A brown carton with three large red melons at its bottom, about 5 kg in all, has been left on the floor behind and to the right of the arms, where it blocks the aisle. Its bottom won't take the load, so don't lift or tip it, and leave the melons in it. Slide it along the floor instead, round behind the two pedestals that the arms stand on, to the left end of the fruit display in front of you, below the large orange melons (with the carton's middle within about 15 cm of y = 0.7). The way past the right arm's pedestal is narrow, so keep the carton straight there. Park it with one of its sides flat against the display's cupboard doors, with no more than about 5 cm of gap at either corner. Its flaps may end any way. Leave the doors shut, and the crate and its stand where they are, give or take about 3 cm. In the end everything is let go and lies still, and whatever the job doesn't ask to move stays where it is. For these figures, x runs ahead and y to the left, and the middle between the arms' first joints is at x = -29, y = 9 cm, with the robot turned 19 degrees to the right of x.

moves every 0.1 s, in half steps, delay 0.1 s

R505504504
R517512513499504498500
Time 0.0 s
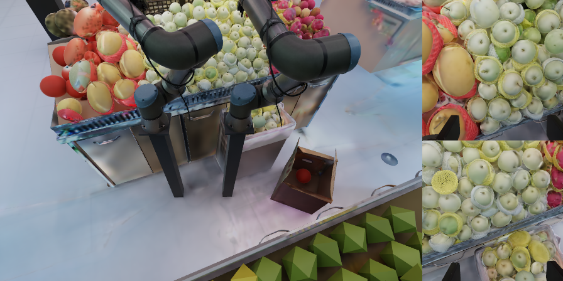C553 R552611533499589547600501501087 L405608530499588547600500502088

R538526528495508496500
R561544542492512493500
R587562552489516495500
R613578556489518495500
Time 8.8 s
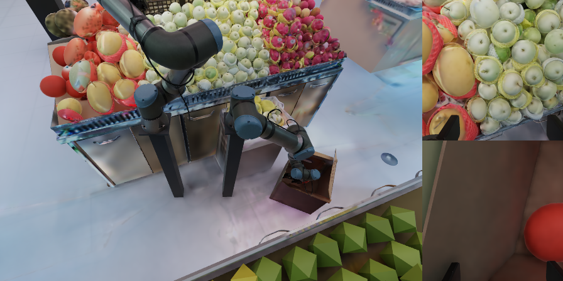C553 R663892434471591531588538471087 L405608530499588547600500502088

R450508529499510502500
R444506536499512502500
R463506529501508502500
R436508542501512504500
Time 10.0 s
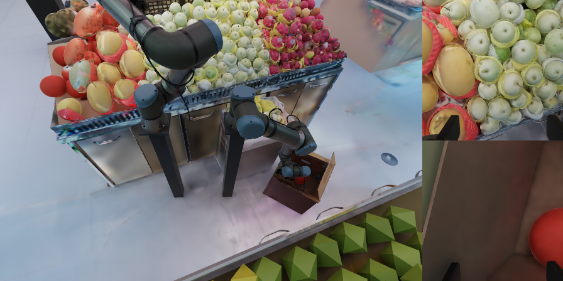C553 R651893444475591535583538459087 L405608530499588547600500502088

R472504517501504502500
R475502514
R472504517501506502500
R468504524501508502500
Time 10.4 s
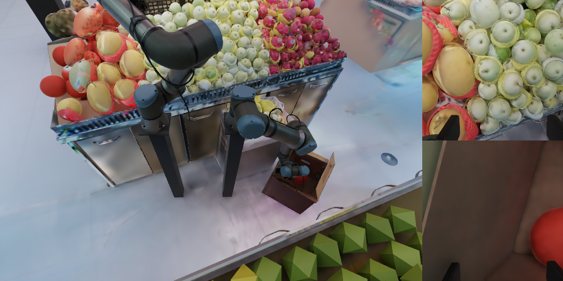C553 R649893446476591535582538458087 L405608530499588547600500502088

R477506514
R478504510
R475506516499504502500
R481502509
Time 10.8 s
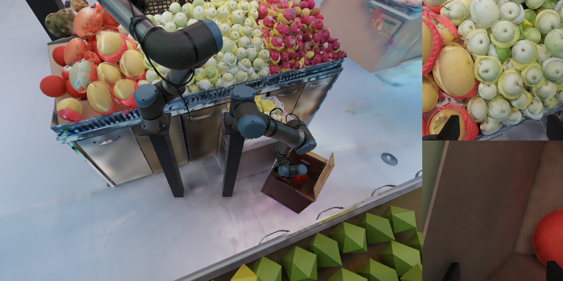C553 R647893448477590536581538456087 L405608530499588547600500502088

R483504510
R483504510
R483504508499502502500
R484502506
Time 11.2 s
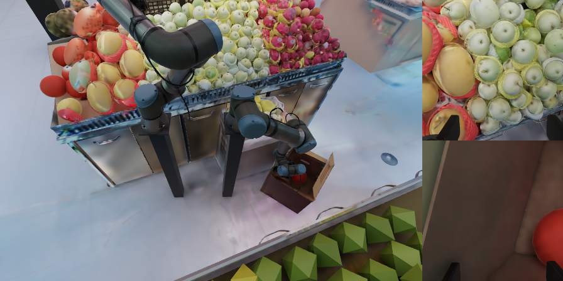C553 R645893449477591536581538455087 L405608530499588547600500502088

R484502506
R484502506
R484502506
R484502506501502502500
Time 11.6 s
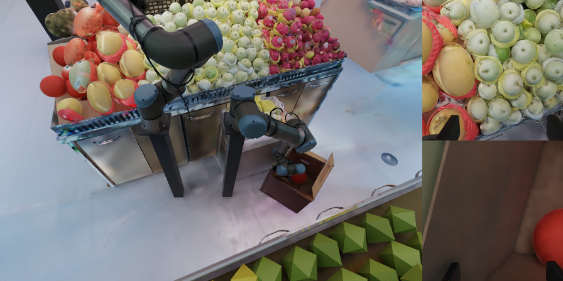C553 R645893450478591536580538454087 L405608530499588547600500502088

R484502506
R485504508
R486504506
R483504508
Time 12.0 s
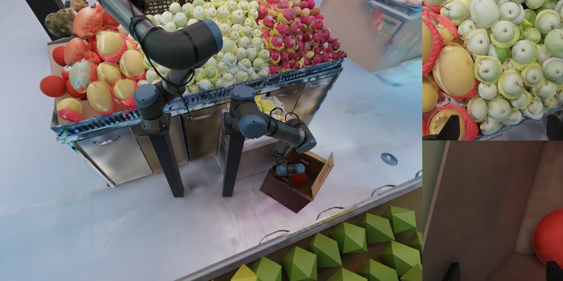C553 R644893451478591536580538453087 L405608530499588547600500502088

R484502506499502502500
R483502508
R484502504
R489502503
